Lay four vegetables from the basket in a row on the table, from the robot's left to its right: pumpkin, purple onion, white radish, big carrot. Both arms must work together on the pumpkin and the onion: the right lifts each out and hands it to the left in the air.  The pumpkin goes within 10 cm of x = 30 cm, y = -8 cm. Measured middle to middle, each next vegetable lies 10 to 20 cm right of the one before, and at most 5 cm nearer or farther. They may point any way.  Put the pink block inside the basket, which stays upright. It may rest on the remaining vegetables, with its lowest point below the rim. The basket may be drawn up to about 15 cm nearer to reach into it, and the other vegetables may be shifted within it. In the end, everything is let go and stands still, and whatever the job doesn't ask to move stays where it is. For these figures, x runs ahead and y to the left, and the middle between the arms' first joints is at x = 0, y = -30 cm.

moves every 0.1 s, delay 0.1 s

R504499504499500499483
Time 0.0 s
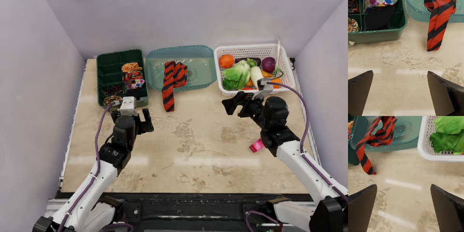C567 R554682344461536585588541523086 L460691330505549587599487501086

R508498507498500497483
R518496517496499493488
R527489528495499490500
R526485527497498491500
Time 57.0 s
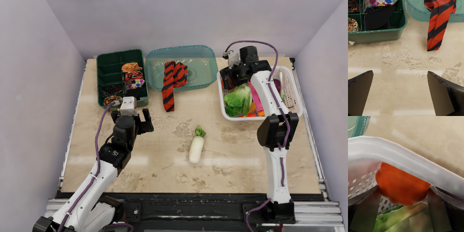C567 R566719384477588543588499548071 L461691330505549587599487501086

R499503498
R499503498
R499503498
R499503498
R499503498
R499503498
R499503498
R499503498
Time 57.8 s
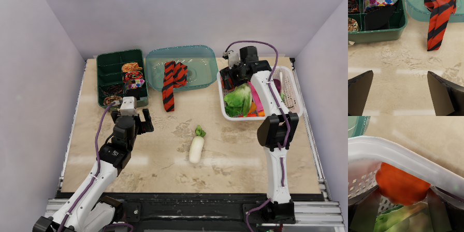C567 R566719384477588543588499548071 L461691330505549587599487501085

R499502498
R499503498
R499503498
R499503498
R499503498
R499496498500499501490
R499489499502499501490
R499474499505499501490
R499459499507500502490
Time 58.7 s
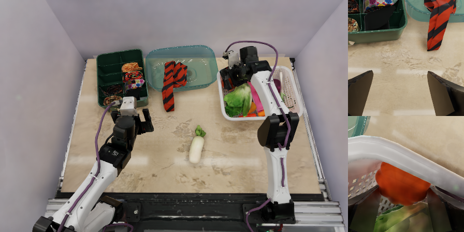C567 R566719384477587543588499548071 L461691330505549587599487501085

R499450499509499502490
R499436500511500502490
R500422503514499503490
R501426506515500503490
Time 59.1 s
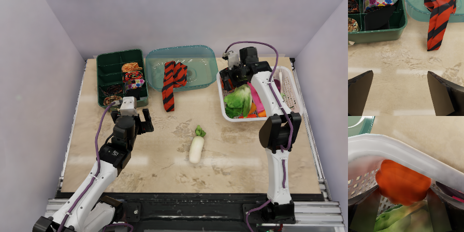C567 R564716382477587543588499548071 L461691330505549587599487501085

R503421507516500503490
R504430507515500503490
R502427504514500504490
R499421501514499506490
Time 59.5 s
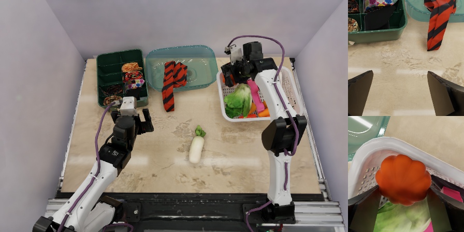C567 R564706382476584549588497548071 L461691330505549587599487501085

R499427501513499506490
R498422501514499507490
R490429490509499512490
R481435480504499518490
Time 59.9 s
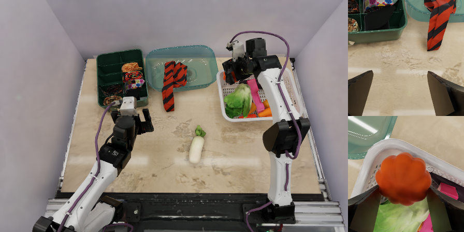C567 R563699382473582551588499547071 L461691330505549587599487501085

R474442470499498523490 L503499499502503500500
R470449465495498525490 L506497497503507499500
R467456463493497527490 L513494494506514498500
R466461463492497527490 L519491491509520498500
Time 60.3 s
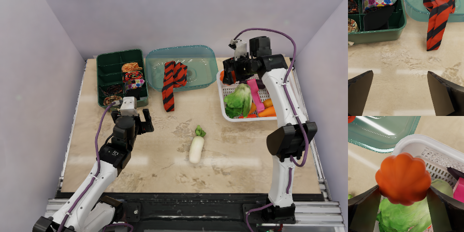C567 R556692374460579546587518546071 L461691330508548587599487499085

R465463462491497528490 L523488490512524497500
R465458465493498528490 L524486491513526497500
R463456466494497529490 L524485492514527496500
R461459465493497530490 L526484491514528496500
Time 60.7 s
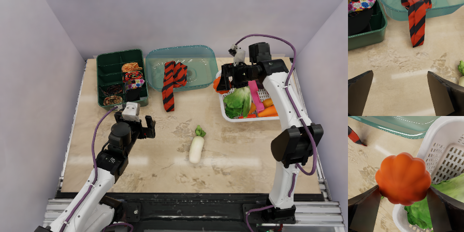C567 R548691362444576534581543539071 L467689327527541587596484478085

R461460467494496530490 L527483490515528496500
R463457470495497530490 L529483489515529496500
R465454472496498531490 L528482488516529497500
R465452473497498531490 L528483487516529497500
